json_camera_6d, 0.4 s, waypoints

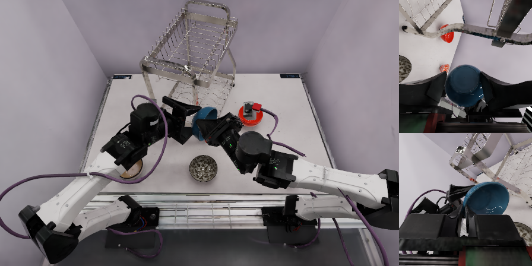R 7 -35 599, -49 -74 46, 56 14 82, 7. L -18 -47 671, 60 -43 67, 16 -76 -63, 85. Camera 856, -3 -51 -86
{"right": {"position": [0.007, -0.035, 0.599], "rotation": [0.670, -0.660, -0.339, 0.556, 0.143, 0.819], "gripper": 0.007}, "left": {"position": [-0.018, -0.047, 0.671], "rotation": [-0.784, -0.486, 0.386, 0.162, -0.760, -0.629], "gripper": 0.085}}

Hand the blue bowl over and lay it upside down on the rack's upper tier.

{"right": {"position": [0.007, -0.035, 0.599], "rotation": [0.670, -0.660, -0.339, 0.556, 0.143, 0.819], "gripper": 0.000}, "left": {"position": [-0.015, -0.051, 0.668], "rotation": [-0.792, -0.467, 0.392, 0.132, -0.759, -0.638], "gripper": 0.085}}
